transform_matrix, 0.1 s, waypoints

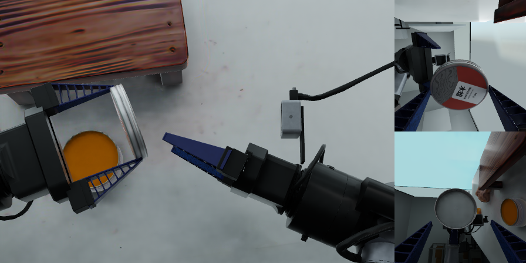R 315 38 206, 56 83 -1, 6 -5 -100, 102. L 345 102 215, 26 -96 -7, 97 26 1, 97. Camera 171 29 857, 23 -3 -97, -13 -99 0
right matrix: 0.828 0.062 0.557 0.315 -0.555 -0.052 0.830 0.038 0.080 -0.997 -0.009 0.206; gripper: 0.102
left matrix: -0.014 0.966 0.258 0.345 0.074 0.258 -0.963 0.102 -0.997 0.006 -0.075 0.215; gripper: 0.097

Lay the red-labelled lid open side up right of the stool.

right matrix: 0.823 0.019 0.567 0.320 -0.567 -0.019 0.823 0.043 0.026 -1.000 -0.005 0.212; gripper: 0.103
left matrix: -0.001 0.967 0.253 0.345 0.026 0.253 -0.967 0.095 -1.000 0.006 -0.026 0.215; gripper: 0.056
